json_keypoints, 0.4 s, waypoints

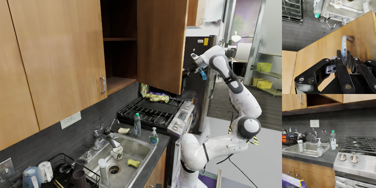R 199 -278 601, 73 24 -64, -32 95 -1, 12. Camera -107 814 880, 46 -82 -34, -87 -49 0
{"arm": {"points": [111.2, -306.8, 677.2, 204.0, -292.9, 600.8, 193.9, -262.9, 600.5]}}

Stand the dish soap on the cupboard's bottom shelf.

{"arm": {"points": [104.9, -322.0, 678.9, 195.2, -302.3, 601.6, 188.8, -283.1, 601.7]}}
